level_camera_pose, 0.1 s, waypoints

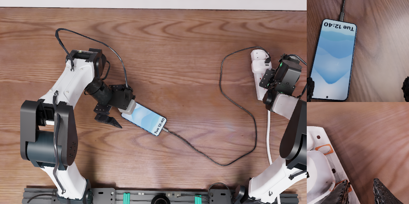R 460 862 405, 39 65 65, 89 -8 -44, 23. L -91 804 237, 53 78 -34, -40 -12 -91, 91. Camera 910, 0 95 33, 100 0 0
R615715351539565565589492456023 L477701309553578466460488409091

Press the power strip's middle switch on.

R615716351538565566590491457024 L479694310558576472459498409092
